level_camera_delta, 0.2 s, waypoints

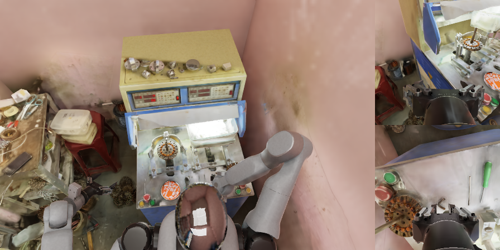R 165 1210 456, 2 88 47, -100 0 6, 31. L -400 1063 393, 34 61 71, 90 0 -43, 100. Camera 1226, 0 83 56, 100 1 0

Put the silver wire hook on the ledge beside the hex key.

R503475500500500499501 L518507498501525520482
